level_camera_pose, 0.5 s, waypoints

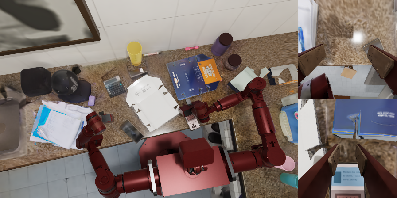R 254 1300 261, -18 86 47, 93 0 36, 26. L -279 1211 128, 1 100 1, 98 -1 17, 74. Camera 1345, 0 98 22, 100 0 0
R563825315482586547593500536026 L430803282501600501598499517074

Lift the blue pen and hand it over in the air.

R564827315482586547593500536026 L430803282500600501598499517074
